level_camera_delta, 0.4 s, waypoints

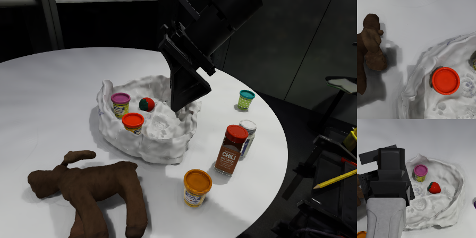R 21 186 343, -61 79 -2, -5 -1 100, 74. Camera 348, 7 57 82, 99 -13 0

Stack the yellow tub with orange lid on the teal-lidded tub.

R480511559499467494499
